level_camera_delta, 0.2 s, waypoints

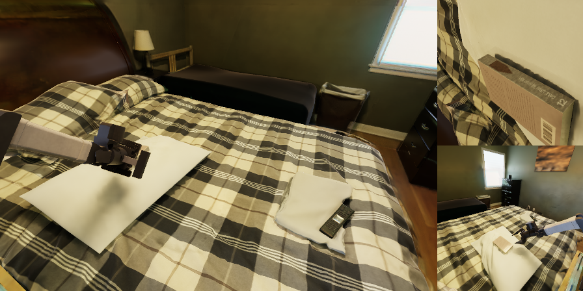R -358 476 669, -2 60 80, -29 76 -58, 69. Camera 728, 2 54 84, 100 -5 0

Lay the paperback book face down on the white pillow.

R495495477497497501499
